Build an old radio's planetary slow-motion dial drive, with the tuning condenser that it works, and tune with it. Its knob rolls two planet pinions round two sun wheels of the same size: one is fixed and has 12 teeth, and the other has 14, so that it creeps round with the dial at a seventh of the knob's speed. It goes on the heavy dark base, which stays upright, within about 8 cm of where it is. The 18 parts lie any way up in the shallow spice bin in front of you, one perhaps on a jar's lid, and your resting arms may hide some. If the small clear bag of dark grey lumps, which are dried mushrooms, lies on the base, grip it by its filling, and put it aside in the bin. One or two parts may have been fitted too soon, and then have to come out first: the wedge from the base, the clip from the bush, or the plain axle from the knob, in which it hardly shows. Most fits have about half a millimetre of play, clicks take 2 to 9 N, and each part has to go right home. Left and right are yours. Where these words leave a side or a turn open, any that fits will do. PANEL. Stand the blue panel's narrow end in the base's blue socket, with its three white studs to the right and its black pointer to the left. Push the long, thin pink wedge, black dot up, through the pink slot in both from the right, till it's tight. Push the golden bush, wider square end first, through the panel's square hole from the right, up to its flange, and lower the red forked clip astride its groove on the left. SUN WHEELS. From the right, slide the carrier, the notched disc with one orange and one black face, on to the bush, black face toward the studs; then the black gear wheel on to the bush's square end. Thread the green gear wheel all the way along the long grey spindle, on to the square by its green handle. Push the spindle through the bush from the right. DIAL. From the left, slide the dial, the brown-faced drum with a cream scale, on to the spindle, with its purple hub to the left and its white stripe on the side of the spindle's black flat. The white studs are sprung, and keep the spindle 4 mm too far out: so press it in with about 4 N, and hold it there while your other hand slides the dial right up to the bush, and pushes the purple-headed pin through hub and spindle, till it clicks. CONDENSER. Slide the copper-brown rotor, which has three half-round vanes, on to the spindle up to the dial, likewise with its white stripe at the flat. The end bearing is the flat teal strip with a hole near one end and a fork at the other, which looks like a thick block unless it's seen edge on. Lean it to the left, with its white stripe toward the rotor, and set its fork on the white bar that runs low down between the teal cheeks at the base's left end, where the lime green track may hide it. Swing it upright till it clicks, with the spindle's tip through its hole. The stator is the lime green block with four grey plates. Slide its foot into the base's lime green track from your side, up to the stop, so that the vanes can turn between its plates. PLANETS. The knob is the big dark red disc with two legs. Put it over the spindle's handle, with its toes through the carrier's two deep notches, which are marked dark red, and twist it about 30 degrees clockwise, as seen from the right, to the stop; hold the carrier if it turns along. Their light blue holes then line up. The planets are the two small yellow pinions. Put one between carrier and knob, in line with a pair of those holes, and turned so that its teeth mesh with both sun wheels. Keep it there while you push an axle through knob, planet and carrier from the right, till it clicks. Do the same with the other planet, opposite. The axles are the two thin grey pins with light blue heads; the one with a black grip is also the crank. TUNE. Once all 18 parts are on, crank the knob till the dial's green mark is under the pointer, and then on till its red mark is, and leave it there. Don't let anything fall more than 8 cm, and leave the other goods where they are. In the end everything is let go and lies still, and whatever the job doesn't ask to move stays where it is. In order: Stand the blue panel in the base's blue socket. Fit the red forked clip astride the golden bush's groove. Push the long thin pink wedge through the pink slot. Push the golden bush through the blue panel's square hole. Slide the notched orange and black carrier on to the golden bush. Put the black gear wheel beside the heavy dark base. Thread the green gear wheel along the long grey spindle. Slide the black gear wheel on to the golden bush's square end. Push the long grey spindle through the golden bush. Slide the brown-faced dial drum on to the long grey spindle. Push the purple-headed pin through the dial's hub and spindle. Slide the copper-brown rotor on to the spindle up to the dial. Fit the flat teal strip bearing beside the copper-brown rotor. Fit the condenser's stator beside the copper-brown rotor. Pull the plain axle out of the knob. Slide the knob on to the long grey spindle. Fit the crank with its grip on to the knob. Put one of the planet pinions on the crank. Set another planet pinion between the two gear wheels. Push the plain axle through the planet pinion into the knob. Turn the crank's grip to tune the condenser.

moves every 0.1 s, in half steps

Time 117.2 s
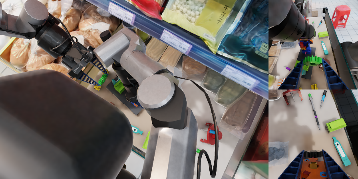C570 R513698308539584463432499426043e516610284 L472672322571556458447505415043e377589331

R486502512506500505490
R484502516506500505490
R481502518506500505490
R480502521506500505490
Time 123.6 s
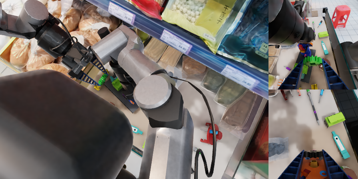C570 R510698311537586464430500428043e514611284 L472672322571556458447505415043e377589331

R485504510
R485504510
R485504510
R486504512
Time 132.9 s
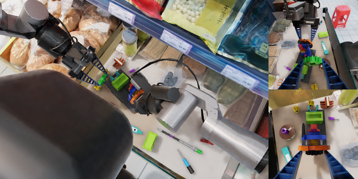C570 R506695313465586536572501570054e570607244 L472672322571556458447505415043e377589331

R512480492
R514478488
R512482492
R507492495
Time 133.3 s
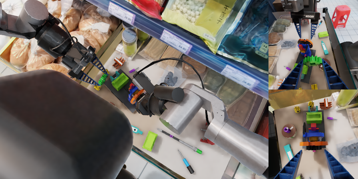C570 R507691312465586536572501570054e571605242 L472672322571556458447505415043e377589331

R503498498
R503502498
R503502498
R503502498
R503502498
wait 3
R508504494498510501500
R515506487495520503500
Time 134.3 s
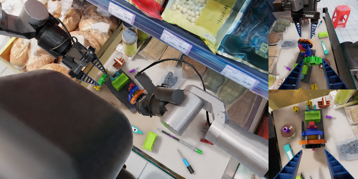C570 R509692311466587537575502566054e572605240 L472672322571556458447505415043e377589331

R531512474491540508500
R542516466490558510500
R547522456485566510500
R546520454486568512500
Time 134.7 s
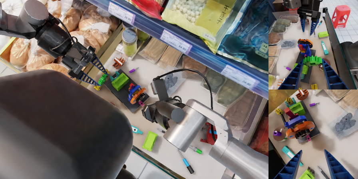C570 R518695304478588542596512526054e574608231 L472672322571556458447505415043e377589331

R549520455485568510471
R549522455483568511471
R548520457486568512484e500528454
R550520456486570512500e498528455
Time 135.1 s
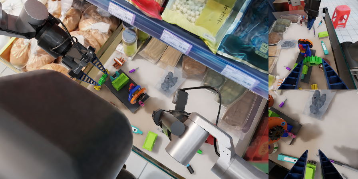C570 R529699295492591540594520472025e575611222 L472672322571556458447505415043e377589331

R549522455486570512500
R550520456485568510500
R550520456485570510500
R551520458485570510500
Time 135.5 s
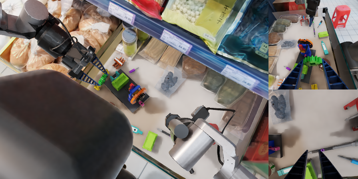C570 R540703285503595530564521426025e574614216 L472672322571556458447505415043e377589331

R553520457485570510500
R556520457485570510500e496512473
R556520457485570510500e495512475
R553522457485572510500
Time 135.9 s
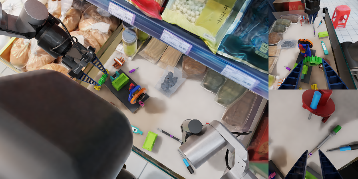C570 R550707276508598516516515402025e574615211 L472672322571556458447505415043e377589331

R553520457485570510500
R553520457485570510500
R554520458487568509500
R552522460487566509500
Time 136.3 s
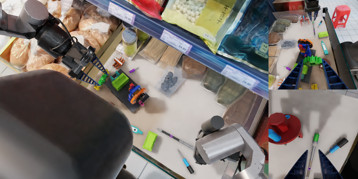C570 R560712267504600502464503407025e574615208 L472672322571556458447505415043e377589331

R535524474492542506500
R519524489497520502500e494522495
R503514498498508501500e493520497
R500506500
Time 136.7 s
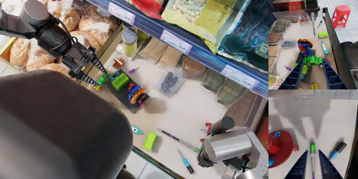C570 R564715265503600498451500413025e573617207 L472672322571556458447505415043e377589331

hold
hold
hold
R503510501
R503520501
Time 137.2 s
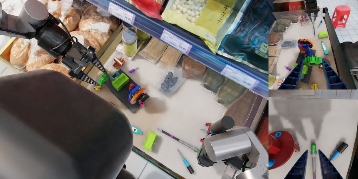C570 R565716265503600498451500413025e572618207 L472672322571556458447505415043e377589331

R499526498
R499526498
R499522498
R499518498
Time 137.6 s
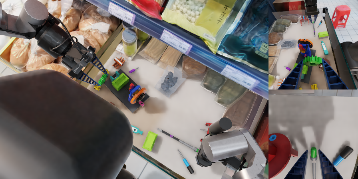C570 R565721265503600498451500413025e572621208 L472672322571556458447505415043e377589331

R499510498501500502475
R499504498501500502475
R499500498500500500488
R499500498500500500488
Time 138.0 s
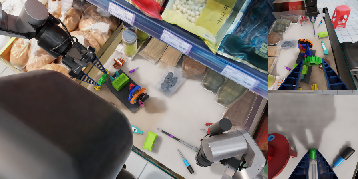C570 R564722265502600499451500413014e571621208 L472672322571556458447505415043e377589331

R499500498500500500488
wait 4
L501500494505508494490
L505498489511514488490
L509496477523528477490
L511496466534542467490
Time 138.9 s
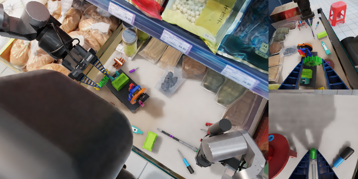C570 R564722265502600499451500413014e571621208 L473672319571553454435524428043e378591332

L512496460537548465490
L512496460540548463490
L513496462539548461490
L512496460539548461490
